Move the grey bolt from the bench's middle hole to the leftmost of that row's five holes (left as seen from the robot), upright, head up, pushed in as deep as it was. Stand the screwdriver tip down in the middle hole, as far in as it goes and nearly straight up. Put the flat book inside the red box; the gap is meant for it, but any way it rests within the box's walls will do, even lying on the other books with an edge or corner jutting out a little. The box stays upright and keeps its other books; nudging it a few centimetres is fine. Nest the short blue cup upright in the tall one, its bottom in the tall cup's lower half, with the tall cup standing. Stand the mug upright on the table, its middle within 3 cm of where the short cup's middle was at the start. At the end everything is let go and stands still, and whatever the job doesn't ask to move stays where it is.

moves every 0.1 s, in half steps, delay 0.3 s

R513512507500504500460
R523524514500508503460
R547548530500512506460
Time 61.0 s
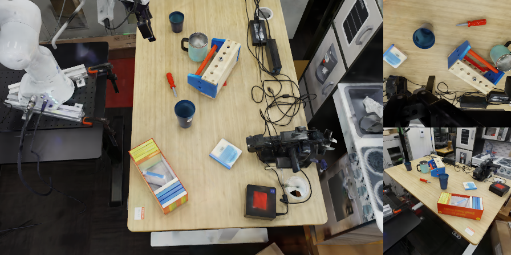C563 R470702438522597506484498599088e335629435

R562560537500516506466
R576572546501520507476
R579578549501522507485
R582578549501524507494
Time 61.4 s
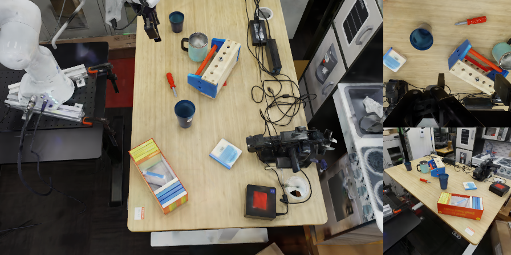C563 R476708441520598505491497600061e343627437

R583576547500524508500
R582576546500522508500
R583576547499522507500
R580580547499522507500
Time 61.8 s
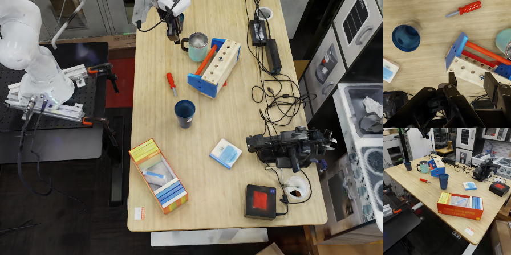C563 R491725452515599503508496600041e367625440

R580578547500524508500
R582578546501524507500
R580578544500522508500
R575580547500522508500
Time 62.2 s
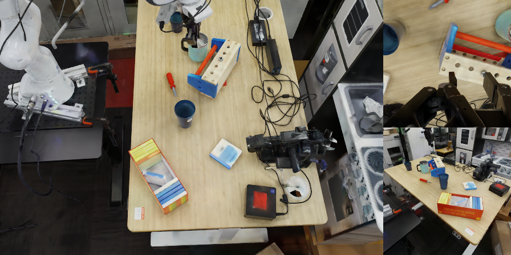C563 R507742461510599501524497597041e392630443

R575580544500522508500
R565582534499522507500
R555582530499522507500
R532564519500514506500
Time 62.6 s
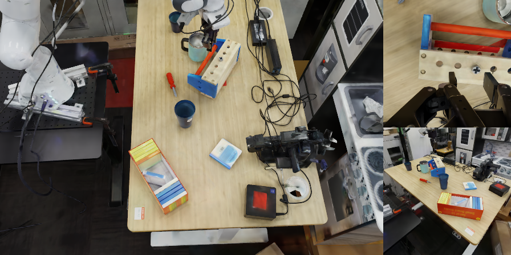C563 R523759471504600501541498591041e413643447

R516548507500506503500
R501518499
hold
hold
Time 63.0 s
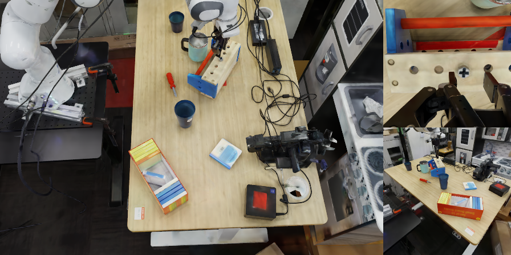C563 R532775476500600500552500586041e426657452

hold
hold
hold
hold
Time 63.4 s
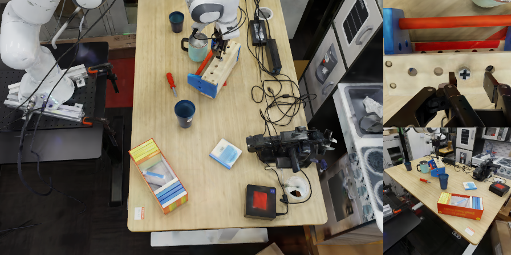C563 R532776476500600500552500585041e427659452

R501516496500504500500
R504532493500506500500
R506538494
R506532500
R504512501500500500460
R504504501500500500460
R504502501500500500461
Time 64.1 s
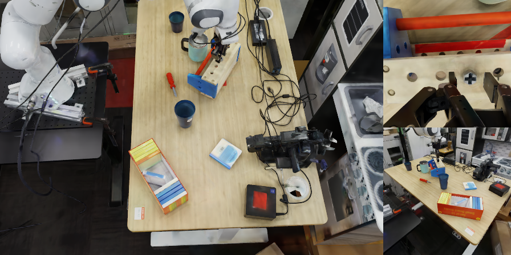C563 R532781475500600500554500584041e429661452

R501502501500500500471
R501502501500500500480
R500502500500500500484
R500502500500500500484
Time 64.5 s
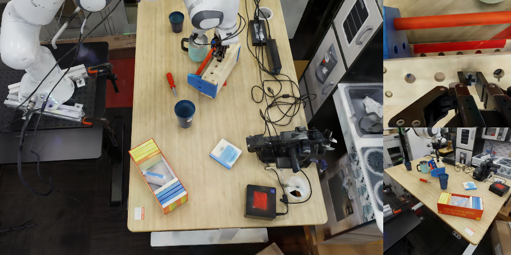C563 R532783475500600500554500584017e429661452

R499474501500500500484
R494448503
R494418503
R494412503
R513448530
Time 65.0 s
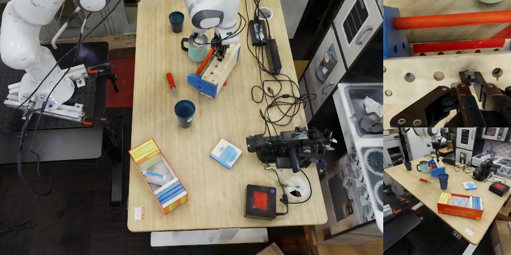C563 R533782476500600500554500584016e429661452

R531478560
R543508578
R545516571
R532522544
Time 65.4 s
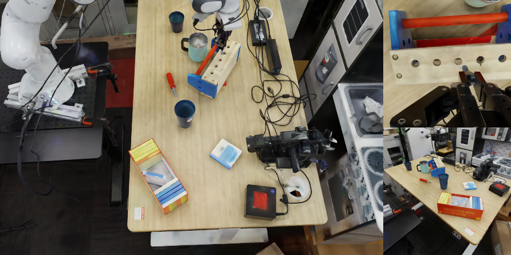C563 R533766477500600500554500584016e425655452

R521530527
R508520509
R506504500
R501492499
